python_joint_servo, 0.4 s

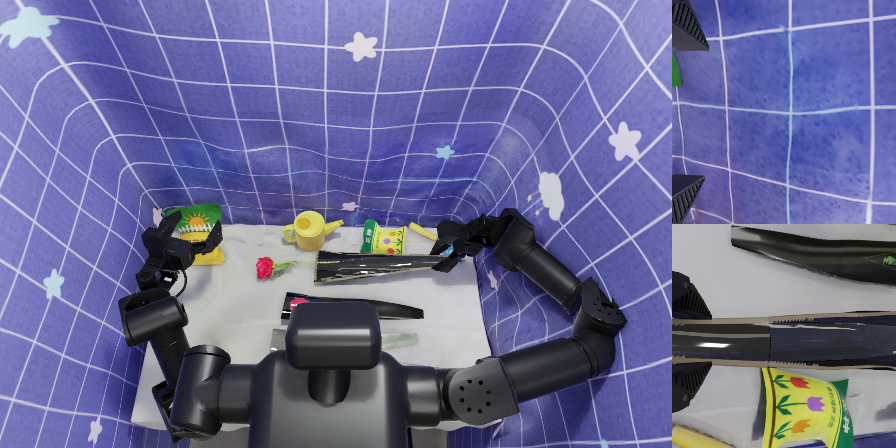R joints -104 -77 121 -102 -31 12 61, 429 -324 82, 1 38 -93, 100 1 1, 41. L joints 2 14 35 -143 8 63 -44, 485 351 263, 93 -24 -26, -25 -97 -1, 108. Camera -101 -5 1235, 50 -1 -87, 0 -100 1
right.servo_j([-1.808, -1.351, 2.120, -1.774, -0.537, 0.214, 1.058])
right.gripper.move(0.041)
left.servo_j([0.036, 0.242, 0.613, -2.493, 0.133, 1.101, -0.762])
left.gripper.move(0.108)

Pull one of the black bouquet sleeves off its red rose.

right.servo_j([-1.711, -1.324, 2.148, -1.634, -0.579, 0.041, 1.009])
right.gripper.move(0.000)
